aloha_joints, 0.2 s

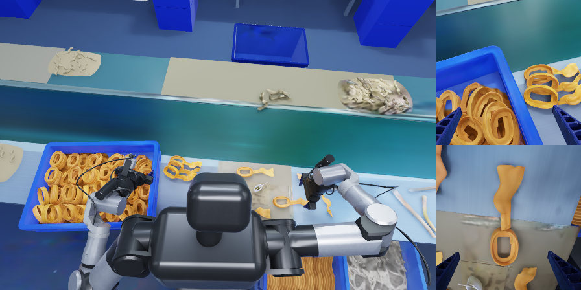R joints -11 -102 30 -107 -97 57 11, 253 -442 128, 0 0 -100, -100 -6 0, 103. L joints 24 37 27 -142 55 59 98, 346 324 218, 79 -20 -58, -28 -96 -5, 103. Camera -83 -14 1275, 47 -1 -88, 1 -100 2
[0.416, 0.653, 0.466, -2.477, 0.962, 1.037, 1.702, 1.00, -0.198, -1.779, 0.528, -1.875, -1.698, 0.996, 0.192, 0.99]

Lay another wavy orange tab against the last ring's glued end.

done
